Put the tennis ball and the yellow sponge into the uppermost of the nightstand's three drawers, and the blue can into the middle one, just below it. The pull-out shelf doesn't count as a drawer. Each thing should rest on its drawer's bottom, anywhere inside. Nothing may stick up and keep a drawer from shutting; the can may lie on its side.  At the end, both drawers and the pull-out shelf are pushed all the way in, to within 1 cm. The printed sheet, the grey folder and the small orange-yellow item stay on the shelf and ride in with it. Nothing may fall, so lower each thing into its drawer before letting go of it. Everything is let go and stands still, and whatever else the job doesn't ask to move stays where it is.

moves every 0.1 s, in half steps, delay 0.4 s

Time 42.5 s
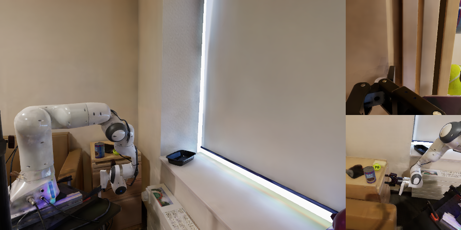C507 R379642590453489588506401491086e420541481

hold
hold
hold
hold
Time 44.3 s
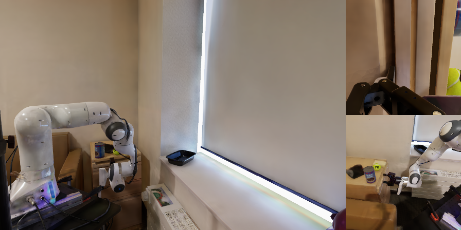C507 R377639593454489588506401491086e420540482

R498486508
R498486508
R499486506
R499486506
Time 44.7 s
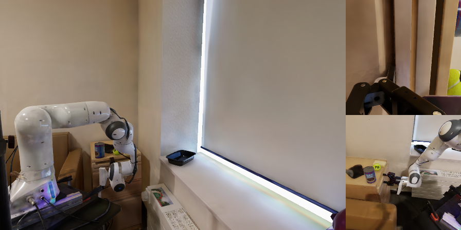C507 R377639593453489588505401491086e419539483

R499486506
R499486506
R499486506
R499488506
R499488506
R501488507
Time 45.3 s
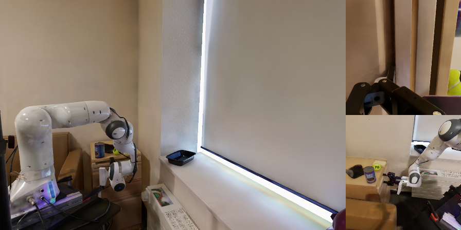C507 R376639593453490588505400491086e419538484

R501488507
R501488507
R500480504
R501472503
R505472496
R509472489
R513472477
R519472467e515468490
R530472443e523462481
R541472424
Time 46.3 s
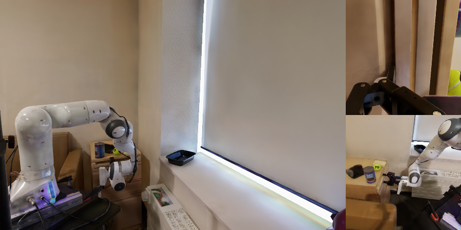C507 R376639593453491588504400492086e418537484

R551470402
R560470387
R564470375
R568470368506500501500
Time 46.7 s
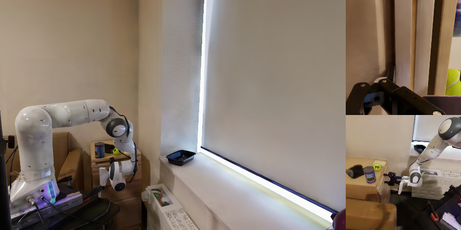C507 R378639591452492588504400493086e419536484

R569470367506500501500
R568470368507502499500
R566470372507502499500
R565470374509502500500
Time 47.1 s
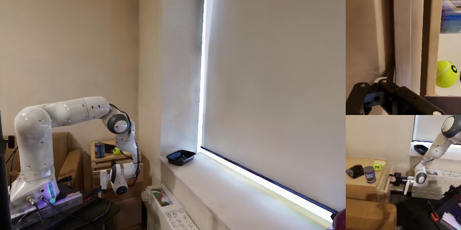C507 R384639579452492588505400494086e423532480

R564470375509502500500
R565470378509502500500
R554470397509502500500
R545470417509502500500
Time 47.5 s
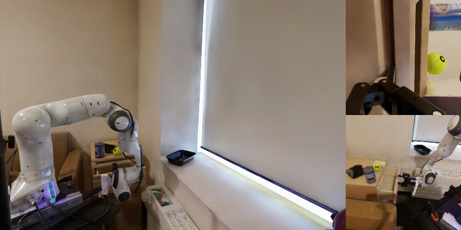C507 R392639562452493588505400495086e428528473

R531492446510502499500
R520514468510502499500
R514514480510500499500
R512514484510500499500
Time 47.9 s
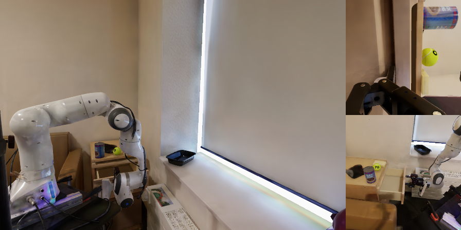C507 R399639548452493588505400495086e432526467

R512514484510500499500
R512514484510502499500
R512514484508502498500
R511514485507502499500
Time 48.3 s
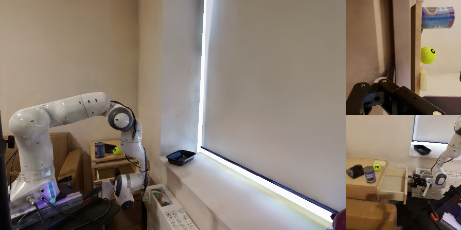C507 R401639544452493588506400495086e433526465

R508514486
R501514489
R492514493
R482514499
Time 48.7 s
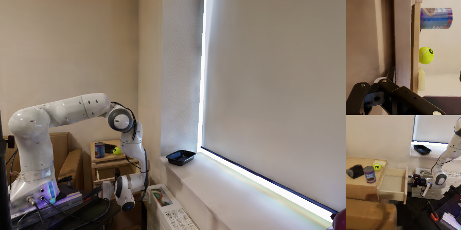C507 R402639544452490587505400492086e433528465

R477514503496496500500
R478512506496496500500
R485514503495496497500
R490512501495498497500
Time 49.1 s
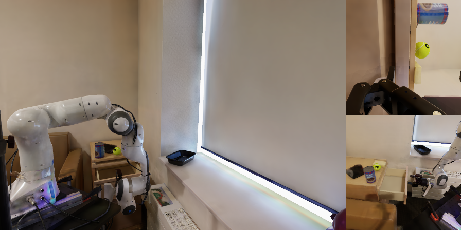C507 R405639542454487588505401488086e434530462

R496508500
hold
hold
R503498499
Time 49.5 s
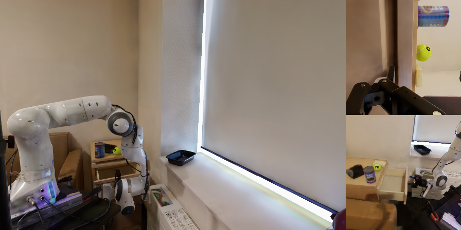C507 R402640542453487588506401489086e434531462

R504498500
R504498500
R504498500
R504498500
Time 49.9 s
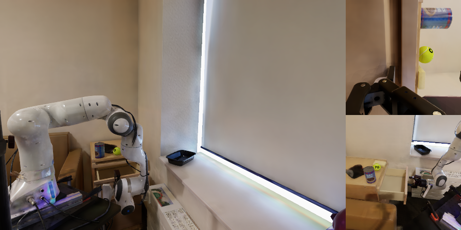C507 R402641542453489587505401490086e434531462

R503498499
R503496499
R502496501
R502496501
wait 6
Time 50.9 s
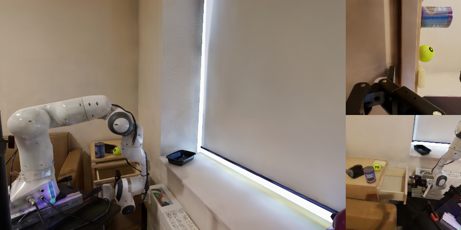C507 R403641542453489588505401490086e434531462

hold
hold
R509498484
R515496469
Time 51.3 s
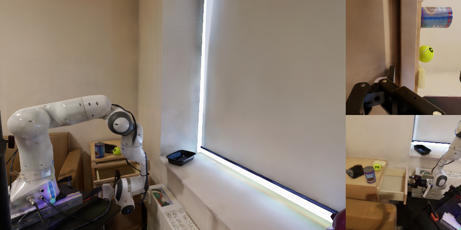C507 R402641542453489588505401491086e434530463

R517476462491494500500
R517454459485486498500
R505412480465472496500
R491378500446460494500
R477360533428452485500
R466350556417448476500
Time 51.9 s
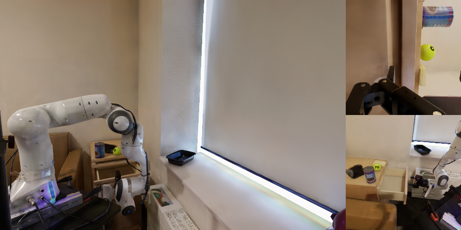C507 R404641539453492588504400493086e434527463

R459358580411452466500
R459374592411458459500
R465394602414466453500
R475412605416470450500
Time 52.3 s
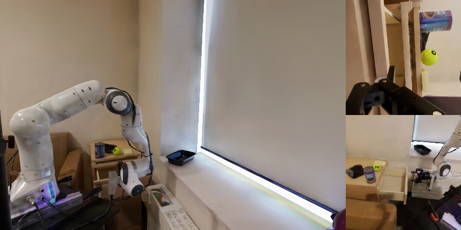C507 R406628541442512580501401516086e427505466

R482438616420480446500
R491458633426488440500
R488488652436500434500
R482512665445508427500
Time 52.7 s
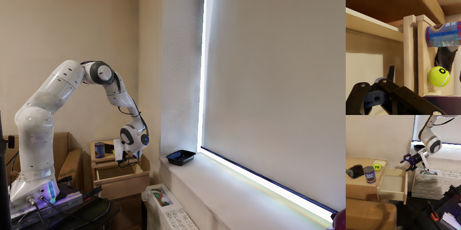C507 R399608558433553551475418552086e401475475

R477536671457514425500
R476558672466518423500
R485568657473518430500
R497570643479516435500
